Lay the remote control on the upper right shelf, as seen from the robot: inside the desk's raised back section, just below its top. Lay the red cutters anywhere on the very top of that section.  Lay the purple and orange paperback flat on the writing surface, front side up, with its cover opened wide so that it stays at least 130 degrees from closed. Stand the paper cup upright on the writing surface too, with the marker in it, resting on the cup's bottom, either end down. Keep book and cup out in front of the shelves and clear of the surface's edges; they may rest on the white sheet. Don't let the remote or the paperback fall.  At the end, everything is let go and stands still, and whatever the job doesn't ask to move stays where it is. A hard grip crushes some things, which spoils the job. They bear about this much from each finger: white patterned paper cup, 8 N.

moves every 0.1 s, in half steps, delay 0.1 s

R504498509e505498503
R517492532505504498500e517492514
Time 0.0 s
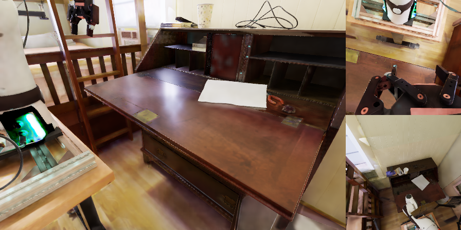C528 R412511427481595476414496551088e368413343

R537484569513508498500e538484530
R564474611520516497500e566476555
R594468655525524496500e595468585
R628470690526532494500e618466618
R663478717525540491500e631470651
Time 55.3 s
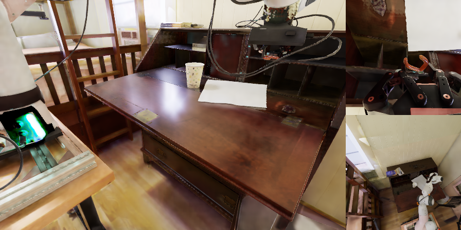C528 R590526415536577552416502554053e450452398

R404366566507512504490
R423396556508508502490
R420400561510508503490
R420402561508510502490
R419402583508510502490
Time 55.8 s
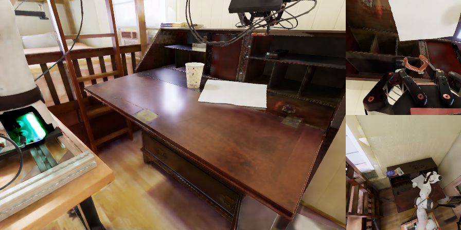C528 R578507424539578548420503560053e435437403

R417398607508510502490
R430422617511508501490
R445446611511506501490
R457468602511506501490
R472482567508504502490
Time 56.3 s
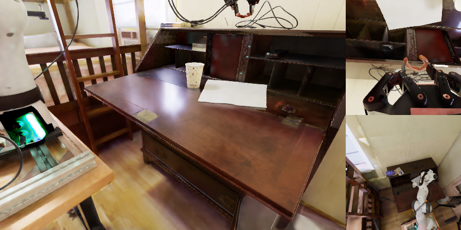C528 R568492443543578546424503565053e423429405

R478488568508502502490
R483490575506502501490
R486492591507502499490
R492494580507502499490
R497496588
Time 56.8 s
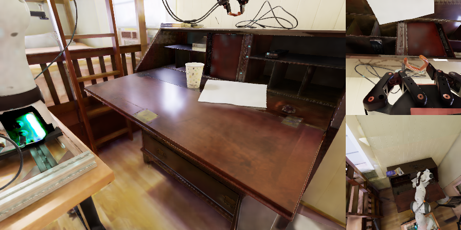C528 R564490456544577547425501567053e419429408

R502496591504504500490
R504496600
R505496585
R505498590504502497490
R506500592504504497490
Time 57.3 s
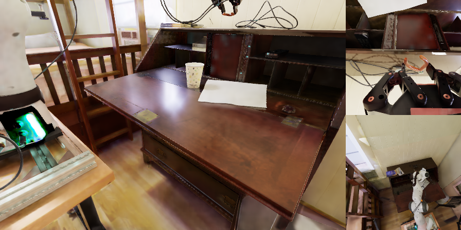C528 R562490470544576548427500568053e419432413

R505498603504504497490
R505498585
R505498590504502497490
R506498592504504497490
R505498601505504498490
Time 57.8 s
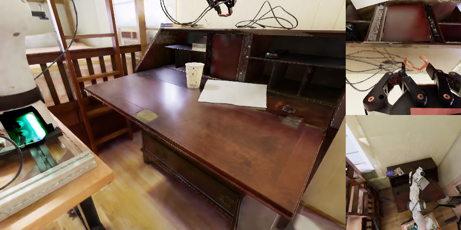C528 R562491485546575547428501569053e419437418

R506498584
R507512582
R512522573504502497490
R513526567
R517532553
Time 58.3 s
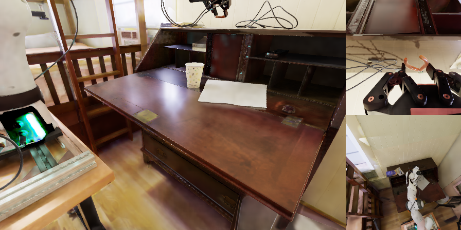C528 R560493498548574547429501571053e420443423

R518534537
R520530525
R519518520506500501490
R515512518508500502490
R513508521509498500490
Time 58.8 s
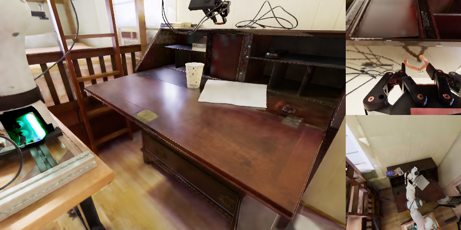C528 R562500502549575545430503571053e422448426

R511510522509498500490
R511512522509498500490
R511514522509498500490
R511512522509498500490
R512506520509498500490
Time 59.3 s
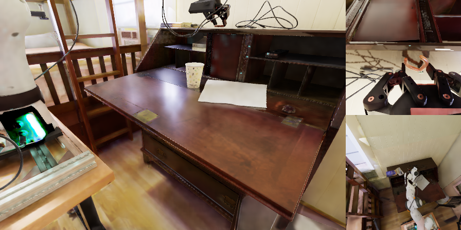C528 R562503502549575544430503572053e422449426

R512500520509498500490
R510498519511498501490
R510498519510498503490
R508498518510498503490
R507498520510496503490
R506498517508496502490
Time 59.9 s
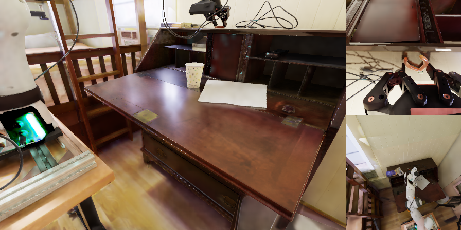C528 R563503503549574545431502572053e423450426

R504498514504496500490
R501498507
R497498505
R495498502
R496500500
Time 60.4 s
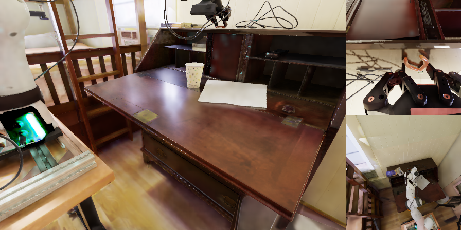C528 R564503505549573548430500572053e425452426

R497500498
R497500496
R497500496
hold
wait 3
R497498498502500501518
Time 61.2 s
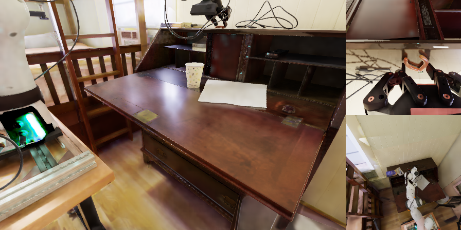C528 R564503505549573548429500571053e425452426

R497498498502500501518
R497498498500500500518
R497498496499500502512
hold
hold
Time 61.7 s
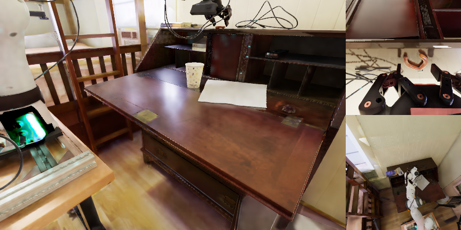C528 R564503505549573548429500571071e425452426

R499502497
R499504497
R499504497
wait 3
R495456493
R489408487
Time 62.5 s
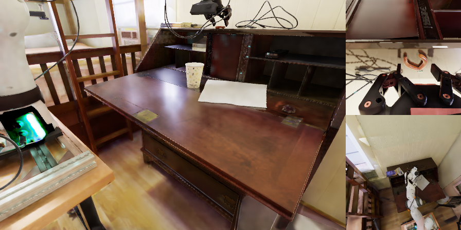C528 R563503505548573548429500571071e424451426

R457390508501498498500
R423388532504496500500
R401426550504496500500
R395466554503496502500
R398494551502496501500
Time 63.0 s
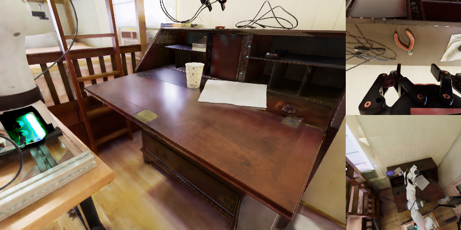C528 R555485508547572551426501567071e419443424

R431506530
R437502527502502497500
R436498529504502497500
R430492535505500496500
R440490531
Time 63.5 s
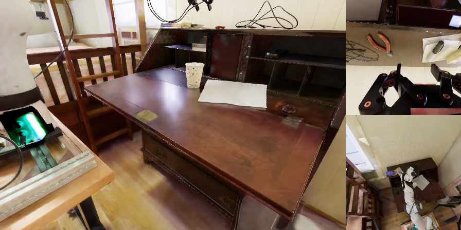C528 R540485517544572554423500564071e410438424

R444490526
R453490519502502497500
R459492516
R464492515505502496500
R471492511505504496500
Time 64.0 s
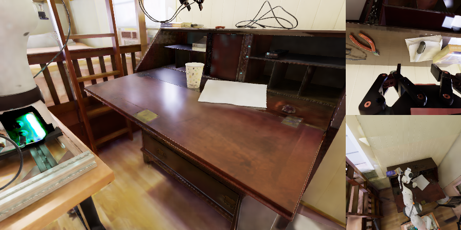C528 R530484523543571556421500561071e404436423

R476492510502504497500
R479494509
R482492508502504497500
R482492508505504496500
R482492508505504496500
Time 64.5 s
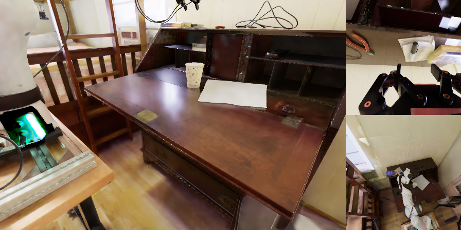C528 R526484525542571557420500560071e402434423

R485494506502506497500
R491494504502506497500
R495494502502506497500
R498494499502506497500
R498494499502506497500
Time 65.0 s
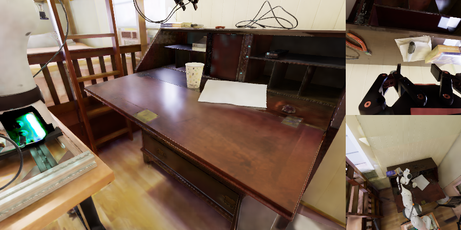C528 R524484526542571557420499560071e401434423

R498494499502506497500
R497494501504504497500
R497496501
hold
hold
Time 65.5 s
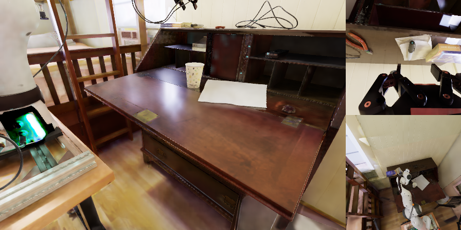C528 R524483526544569557421500561071e400433422

hold
hold
hold
hold
R511526517500500500469
R520548530500500500469
